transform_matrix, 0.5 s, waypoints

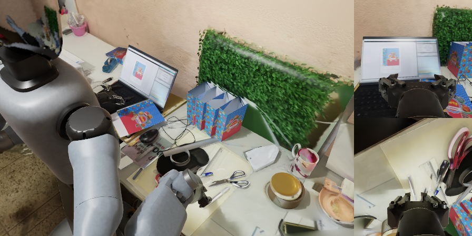R 254 -399 68, 54 -6 -84, 37 91 18, 30. L 415 202 134, 95 -15 -27, -16 -99 0, 103. Camera -171 -617 957, 53 46 -72, 65 -76 0
right matrix: -0.751 0.373 0.544 0.254 0.409 0.911 -0.060 -0.399 -0.518 0.177 -0.837 0.068; gripper: 0.030
left matrix: 0.271 -0.158 0.949 0.415 -0.039 -0.987 -0.153 0.202 0.962 0.005 -0.274 0.134; gripper: 0.103

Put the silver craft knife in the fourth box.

right matrix: -0.809 0.185 0.558 0.242 0.150 0.983 -0.108 -0.406 -0.569 -0.004 -0.822 0.045; gripper: 0.029
